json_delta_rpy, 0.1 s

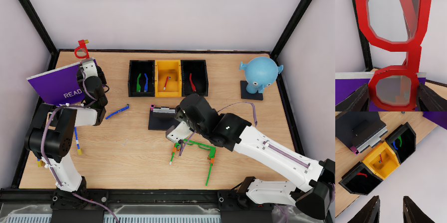R 249 -60 253, 67 36 -64, 20 75 63, 25. L 476 309 204, 91 42 -2, 41 -91 -3, 48. Camera -164 -6 964, 50 -1 -87, 0 -100 1

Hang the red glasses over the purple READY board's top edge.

{"right": {"grip": 0.25}, "left": {"position": {"x": 0.4, "y": 0.0, "z": -7.8}, "rotation": {"roll": -0.1, "pitch": 0.0, "yaw": -0.1}, "grip": 0.05}}
